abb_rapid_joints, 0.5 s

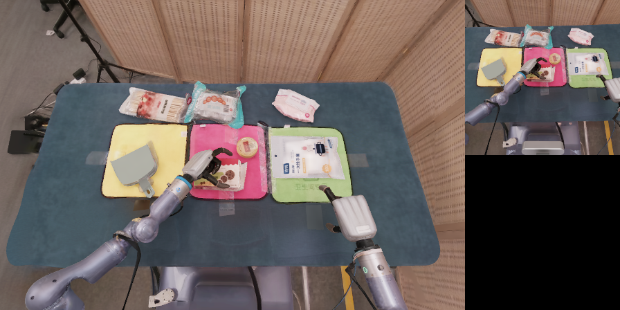R joints 10 -69 8 -105 -87 73 -32, 339 -295 143, 24 56 -79, 87 25 43, 98, tips -44 65 134, -52 153 134, -59 80 103, -62 71 73, -74 69 56. L joints -34 -115 -53 -68 79 13 2, 465 -11 79, -6 -95 -31, 100 -5 -1, 97, tips 4 60 143, 14 148 150, 30 78 108, 41 74 87, 54 72 71. Camera 224 -23 829, 36 0 -93, 2 -100 1
T_ROB_R: MoveAbsJ [10.5,-69.5,8.0,-105.0,-86.8,73.4,-31.6], vmax, fine, tool0;
T_ROB_R: g_MoveTo 98.0;
T_ROB_R: Set_thumb [-43.6,64.9,133.9];
T_ROB_R: Set_index [-52.1,153.2,133.9];
T_ROB_R: Set_middle [-59.5,80.3,103.1];
T_ROB_R: Set_ring [-62.3,70.5,73.2];
T_ROB_R: Set_little [-74.3,69.0,55.9];
T_ROB_L: MoveAbsJ [-34.4,-115.1,-53.2,-67.7,78.6,13.2,1.6], vmax, fine, tool0;
T_ROB_L: g_MoveTo 97.0;
T_ROB_L: Set_thumb [4.0,60.4,142.9];
T_ROB_L: Set_index [13.6,147.5,149.9];
T_ROB_L: Set_middle [29.6,78.2,107.9];
T_ROB_L: Set_ring [41.5,73.7,87.3];
T_ROB_L: Set_little [54.5,71.7,70.6];

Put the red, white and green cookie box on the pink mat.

T_ROB_R: g_MoveTo 103.0;
T_ROB_R: Set_index [-52.3,152.3,134.1];
T_ROB_R: Set_ring [-62.2,70.5,73.2];
T_ROB_L: MoveAbsJ [-28.1,-107.6,-50.5,-80.0,72.9,16.0,6.8], vmax, fine, tool0;
T_ROB_L: g_MoveTo 102.9;
T_ROB_L: Set_thumb [4.0,60.8,142.8];
T_ROB_L: Set_index [13.8,147.0,150.0];
